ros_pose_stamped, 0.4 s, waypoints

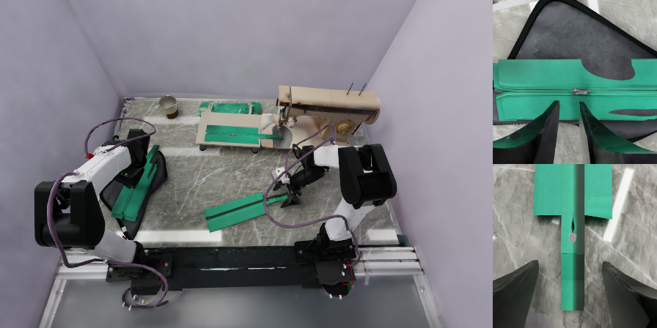R 204 -179 28, -20 79 -57, 97 24 -1, 71. L 278 356 89, 13 63 -77, 96 -28 -7, 24. Camera -134 -8 861, 51 -7 -86, -9 -100 2
right_pose: {position: {x: 0.2044, y: -0.1791, z: 0.0282}, orientation: {x: -0.548, y: -0.698, z: -0.281, w: 0.366}}
right_gripper: {position: 0.0709}
left_pose: {position: {x: 0.2777, y: 0.3559, z: 0.0887}, orientation: {x: -0.759, y: -0.555, z: -0.250, w: 0.229}}
left_gripper: {position: 0.0238}

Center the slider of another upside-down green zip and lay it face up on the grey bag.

right_pose: {position: {x: 0.2043, y: -0.1791, z: 0.0283}, orientation: {x: -0.548, y: -0.697, z: -0.281, w: 0.367}}
right_gripper: {position: 0.0714}
left_pose: {position: {x: 0.2813, y: 0.3556, z: 0.0990}, orientation: {x: -0.758, y: -0.556, z: -0.253, w: 0.228}}
